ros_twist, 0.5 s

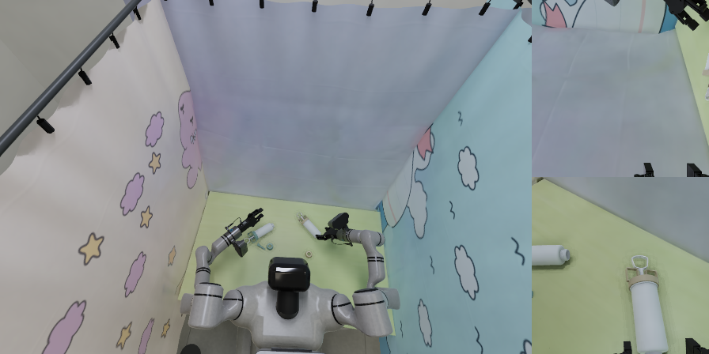R 387 -206 82, 37 44 -82, 64 -76 -12, 62. L 438 111 184, 70 -70 -11, -17 -2 -99, 41. Camera -91 44 1321, 55 3 -84, 4 -100 -2

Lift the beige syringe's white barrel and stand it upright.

right_twist: {linear: {x: 0.000, y: 0.000, z: 0.000}, angular: {x: 0.00, y: 0.00, z: 0.01}}
right_gripper: {position: 0.062}
left_twist: {linear: {x: -0.080, y: -0.104, z: 0.036}, angular: {x: 0.67, y: -1.21, z: -0.64}}
left_gripper: {position: 0.040}
